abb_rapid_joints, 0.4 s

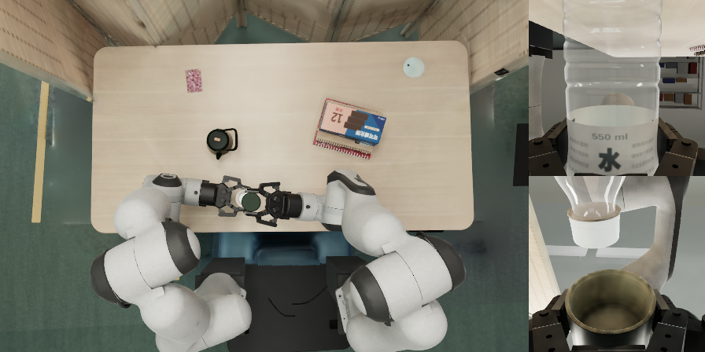R joints 18 20 4 -154 119 73 -38, 322 132 254, 9 93 35, -100 9 3, 52. L joints 20 28 1 -141 -60 93 -54, 331 147 106, -13 -98 -16, 99 -14 1, 53. Camera 334 83 1365, 6 0 -100, -1 -100 -1
T_ROB_R: MoveAbsJ [17.6,20.4,3.8,-153.7,118.7,73.2,-38.3], vmax, fine, tool0;
T_ROB_R: g_MoveTo 52.0;
T_ROB_L: MoveAbsJ [19.6,28.0,1.0,-141.4,-60.5,93.2,-53.9], vmax, fine, tool0;
T_ROB_L: g_MoveTo 52.9;

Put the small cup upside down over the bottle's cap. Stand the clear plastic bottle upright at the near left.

T_ROB_R: MoveAbsJ [17.8,24.6,6.4,-149.8,122.1,74.6,-41.2], vmax, fine, tool0;
T_ROB_R: g_MoveTo 12.0;
T_ROB_L: MoveAbsJ [19.8,31.1,0.8,-139.2,-61.1,93.2,-53.3], vmax, fine, tool0;
T_ROB_L: g_MoveTo 13.9;
